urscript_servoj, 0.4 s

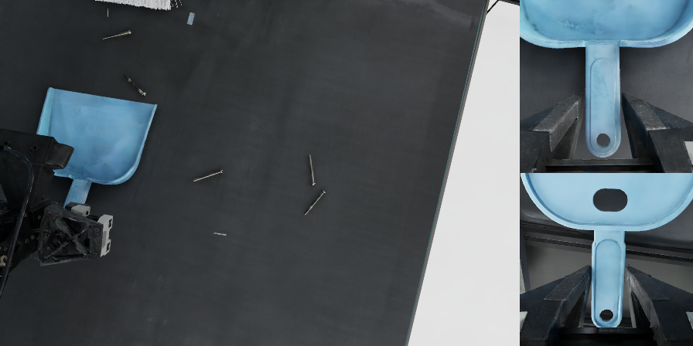R joints -58 -15 50 -12 62 -61, 191 -394 93, 1 -21 -98, 99 15 -2, 24. L joints 21 21 20 -9 33 22, 147 39 27, 3 -31 -95, -99 -11 0, 27. Camera -109 8 693, 5 -13 -99, -96 -27 -1
servoj([-1.0075, -0.2598, 0.8701, -0.2084, 1.0901, -1.0725]) # right
rq_move(164) # right
servoj([0.3729, 0.3581, 0.3410, -0.1652, 0.5708, 0.3885]) # left
rq_move(153) # left

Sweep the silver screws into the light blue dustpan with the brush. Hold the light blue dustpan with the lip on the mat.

servoj([-0.9949, -0.2372, 0.8630, -0.2071, 1.0814, -1.0555]) # right
rq_move(255) # right
servoj([0.3733, 0.3581, 0.3425, -0.1667, 0.5690, 0.3904]) # left
rq_move(255) # left
